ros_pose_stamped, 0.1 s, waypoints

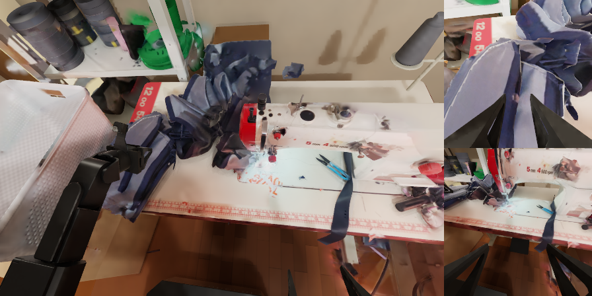R 326 -306 110, 91 18 -39, 19 -98 0, 99. L 596 171 64, 71 -12 -69, -16 -99 1, 42. Camera 341 -175 592, 46 16 -87, 12 -99 -12
right_pose: {position: {x: 0.3262, y: -0.3060, z: 0.1099}, orientation: {x: -0.828, y: -0.082, z: -0.552, w: 0.052}}
right_gripper: {position: 0.0990}
left_pose: {position: {x: 0.5962, y: 0.1706, z: 0.0639}, orientation: {x: 0.918, y: -0.073, z: 0.389, w: 0.035}}
left_gripper: {position: 0.0420}

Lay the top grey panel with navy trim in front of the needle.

right_pose: {position: {x: 0.3262, y: -0.3061, z: 0.1099}, orientation: {x: -0.829, y: -0.080, z: -0.552, w: 0.050}}
left_pose: {position: {x: 0.5958, y: 0.1721, z: 0.0623}, orientation: {x: 0.918, y: -0.072, z: 0.389, w: 0.030}}
left_gripper: {position: 0.0413}
